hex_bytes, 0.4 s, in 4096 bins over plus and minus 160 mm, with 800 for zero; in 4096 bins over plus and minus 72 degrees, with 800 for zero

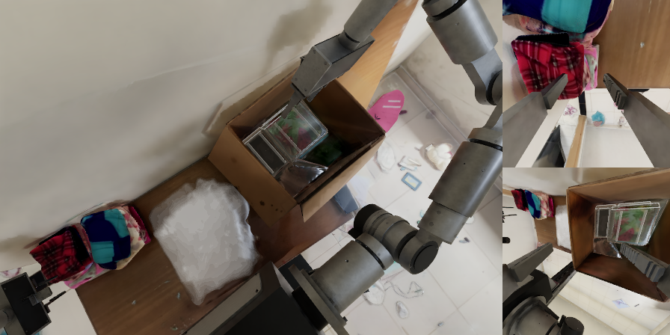R 108 557 245, -33 91 -27, 69 42 59, 92. L -626 872 -233, -2 99 14, 48 13 -87, 51. Camera 1114, 0 98 17, 100 0 0

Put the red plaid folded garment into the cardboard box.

8735D19A88028098080008067869839A87BA810760
